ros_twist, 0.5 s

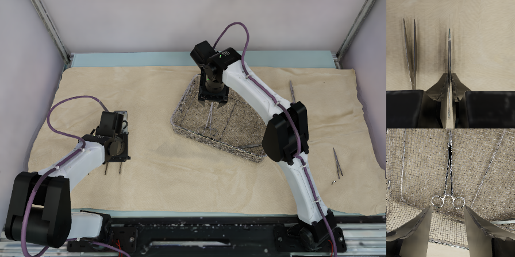R 420 -25 113, 36 1 -93, -12 -99 -5, 41. L 264 277 28, 48 4 -88, 2 -100 -3, 3. Camera -174 27 934, 52 1 -86, 0 -100 -1

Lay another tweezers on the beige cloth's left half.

right_twist: {linear: {x: 0.001, y: 0.005, z: 0.000}, angular: {x: 0.00, y: 0.00, z: -0.01}}
right_gripper: {position: 0.042}
left_twist: {linear: {x: 0.000, y: 0.000, z: -0.006}, angular: {x: 0.00, y: 0.00, z: 0.01}}
left_gripper: {position: 0.026}
